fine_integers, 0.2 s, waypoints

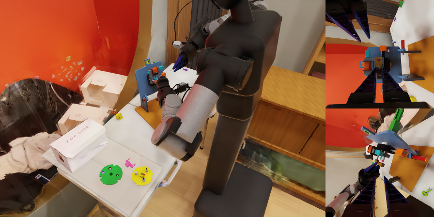R 314 -60 272, 34 80 -50, -1 -53 -85, 25. L 349 22 229, 62 -76 -20, -21 8 -97, 16. Camera -172 843 942, 38 -62 -68, -85 -53 0
31385,-5966,27192,-21003,2135,-3673,2530,34856,2230,22913,-8445,20194,-17218,1565

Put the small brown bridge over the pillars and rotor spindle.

31410,-5976,27202,-21002,2133,-3667,2608,34995,2275,23057,-8429,20168,-17227,0
